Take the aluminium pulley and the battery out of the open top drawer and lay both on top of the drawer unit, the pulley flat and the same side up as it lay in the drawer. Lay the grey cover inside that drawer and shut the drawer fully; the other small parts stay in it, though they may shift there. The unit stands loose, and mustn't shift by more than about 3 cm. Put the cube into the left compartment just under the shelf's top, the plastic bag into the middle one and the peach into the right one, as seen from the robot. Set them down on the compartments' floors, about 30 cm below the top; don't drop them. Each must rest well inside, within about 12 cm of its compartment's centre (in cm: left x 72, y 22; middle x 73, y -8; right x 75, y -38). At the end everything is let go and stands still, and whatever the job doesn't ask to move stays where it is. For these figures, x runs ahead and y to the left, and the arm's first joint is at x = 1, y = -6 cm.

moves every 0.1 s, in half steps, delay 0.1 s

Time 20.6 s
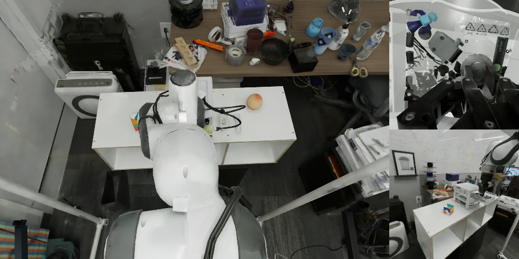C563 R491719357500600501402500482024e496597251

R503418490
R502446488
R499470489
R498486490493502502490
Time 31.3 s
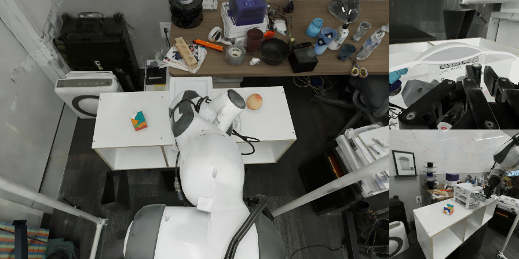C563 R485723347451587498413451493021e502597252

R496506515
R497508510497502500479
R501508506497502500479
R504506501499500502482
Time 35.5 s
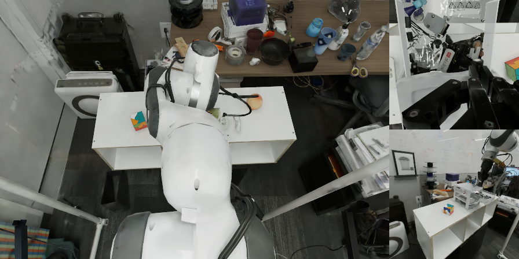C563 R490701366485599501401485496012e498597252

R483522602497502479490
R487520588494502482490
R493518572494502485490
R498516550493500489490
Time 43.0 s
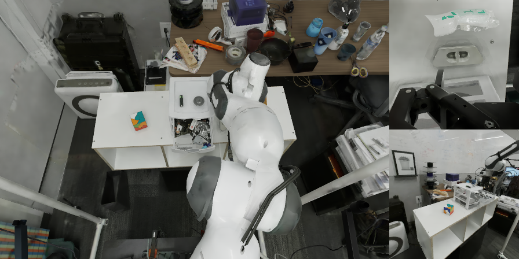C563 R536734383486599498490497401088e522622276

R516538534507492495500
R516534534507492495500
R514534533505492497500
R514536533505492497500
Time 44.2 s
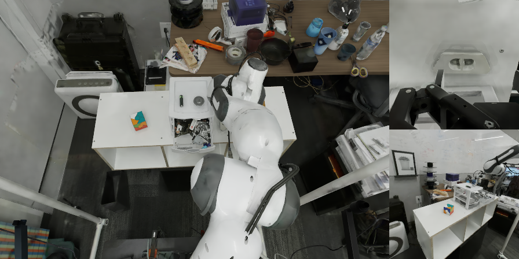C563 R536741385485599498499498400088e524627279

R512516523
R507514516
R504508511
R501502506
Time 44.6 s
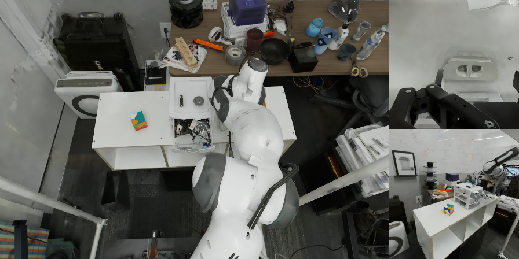C563 R538743388486599500499500400088e524629280

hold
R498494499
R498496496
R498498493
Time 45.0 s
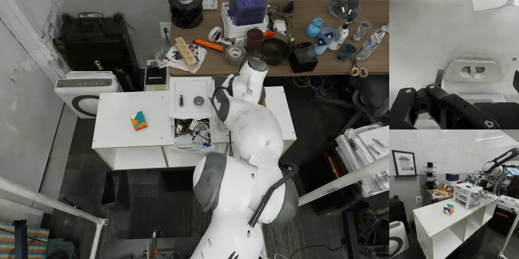C563 R538743389486599501499501400088e525630281

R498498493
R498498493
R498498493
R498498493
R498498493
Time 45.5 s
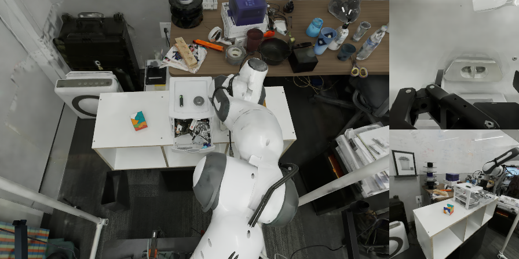C563 R538743389486599501499500400088e525630281

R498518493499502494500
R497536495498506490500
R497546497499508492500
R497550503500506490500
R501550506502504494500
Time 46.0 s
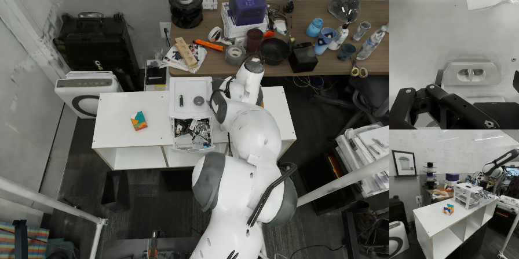C563 R537747388489599499496499400088e524630281

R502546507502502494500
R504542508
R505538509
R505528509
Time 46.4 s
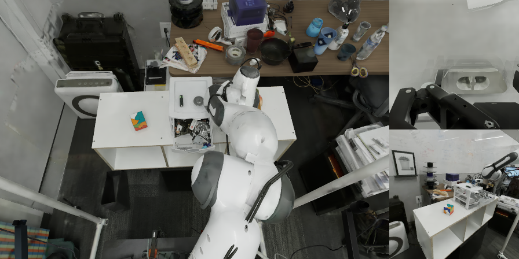C563 R536753387490600499495499400088e524632283

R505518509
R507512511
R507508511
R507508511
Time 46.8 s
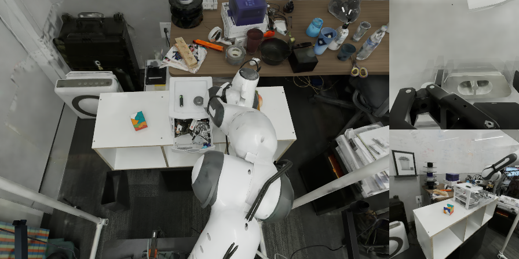C563 R536755387490600499495499400088e524633283

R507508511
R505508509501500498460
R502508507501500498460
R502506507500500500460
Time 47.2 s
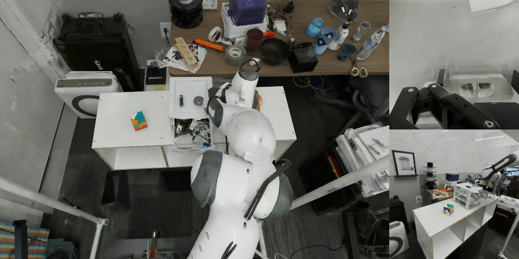C563 R537755388492600500495499400081e523634284

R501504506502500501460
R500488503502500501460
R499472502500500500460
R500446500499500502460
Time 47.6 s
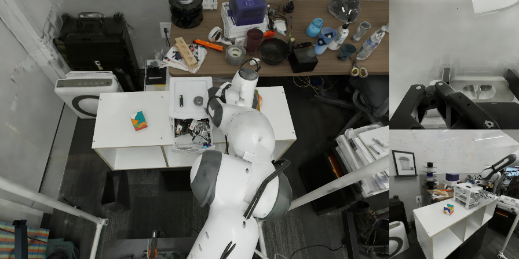C563 R537755388492600500495500400074e523634284

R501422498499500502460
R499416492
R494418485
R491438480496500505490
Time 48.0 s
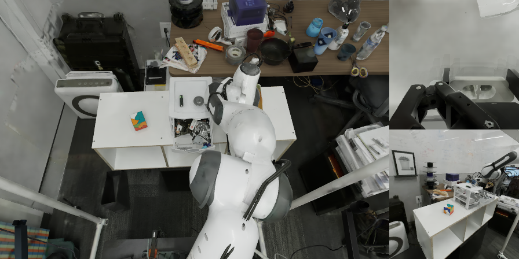C563 R539748391493600502495502400074e523632283

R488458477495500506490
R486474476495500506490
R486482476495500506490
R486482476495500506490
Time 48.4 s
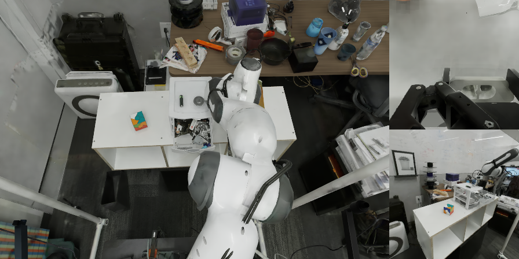C563 R539744391494600503495502400074e522630282

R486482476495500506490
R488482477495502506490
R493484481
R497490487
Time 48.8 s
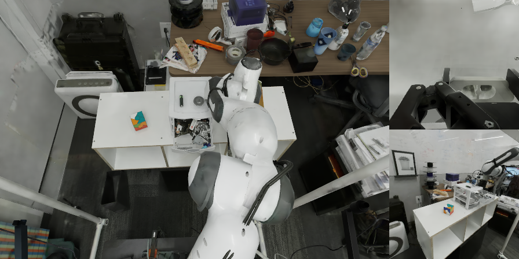C563 R538743390492600501495500400074e522629281

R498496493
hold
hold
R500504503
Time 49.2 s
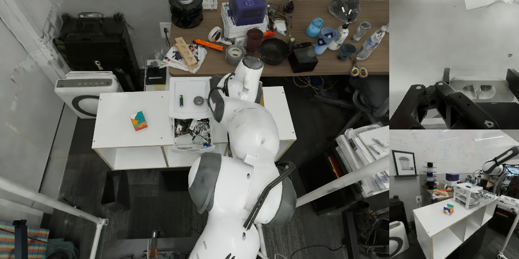C563 R537742388491600500494499400074e522627280

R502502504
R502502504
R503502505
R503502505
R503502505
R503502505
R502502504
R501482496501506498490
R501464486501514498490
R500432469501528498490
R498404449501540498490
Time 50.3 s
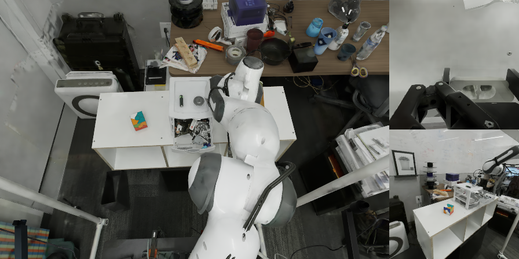C563 R537740388491600500491500400074e522626279

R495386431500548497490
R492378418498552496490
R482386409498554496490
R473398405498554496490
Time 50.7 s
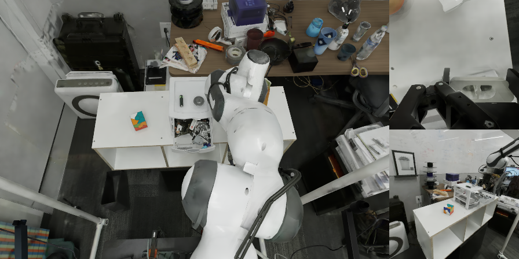C563 R537724383491600504469501405074e519615271

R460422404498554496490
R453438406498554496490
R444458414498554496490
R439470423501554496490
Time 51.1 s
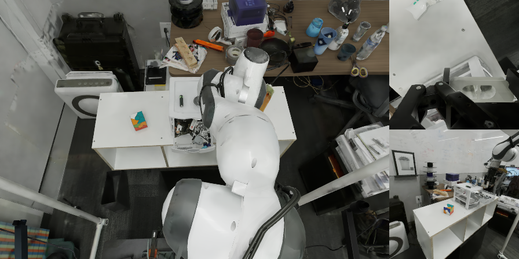C563 R531712372492600504445499416074e512604260

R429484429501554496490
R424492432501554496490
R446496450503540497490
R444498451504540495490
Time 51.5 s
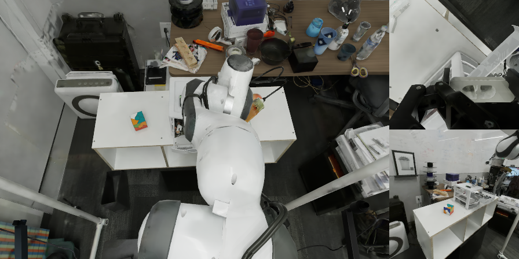C563 R521710363494600504426499433074e506598251

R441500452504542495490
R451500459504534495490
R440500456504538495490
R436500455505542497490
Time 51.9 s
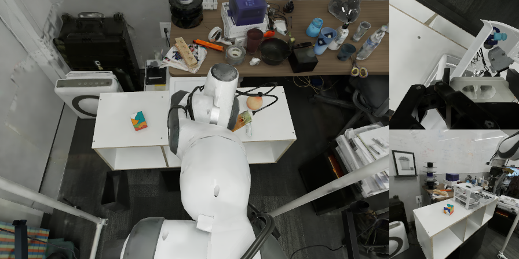C563 R512711357496600505415499448074e501595246

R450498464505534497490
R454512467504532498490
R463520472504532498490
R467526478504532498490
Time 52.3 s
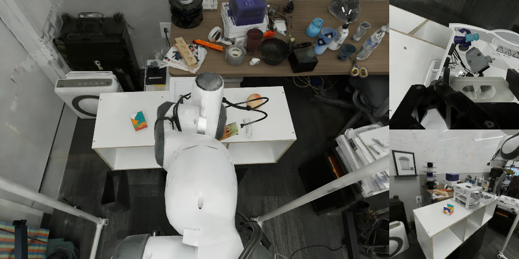C563 R505713351497600506407499463074e498593242

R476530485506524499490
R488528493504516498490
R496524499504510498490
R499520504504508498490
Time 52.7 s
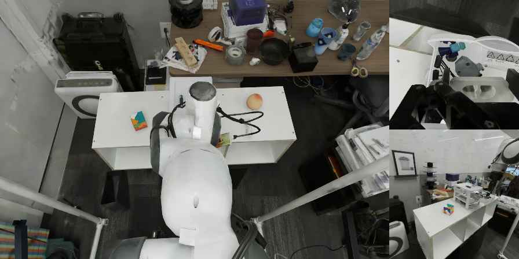C563 R501717348497600506403499474074e498593241

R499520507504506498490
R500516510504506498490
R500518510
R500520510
